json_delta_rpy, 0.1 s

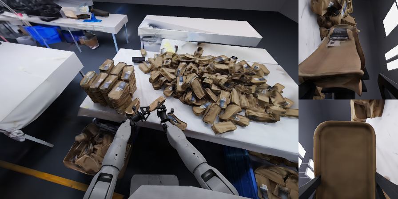R 667 -22 161, 96 28 -1, -1 0 -100, 68. L 607 64 168, 59 -81 1, 0 2 100, 89. Base. Camera 161 59 926, 60 0 -80, 1 -100 0

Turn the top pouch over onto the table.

{"right": {"position": {"x": -1.2, "y": 1.0, "z": -3.7}, "rotation": {"roll": -1.9, "pitch": 1.3, "yaw": 0.7}, "grip": 0.30}, "left": {"position": {"x": -8.2, "y": 15.3, "z": 0.6}, "rotation": {"roll": 0.3, "pitch": -0.2, "yaw": 0.3}, "grip": 1.00}}
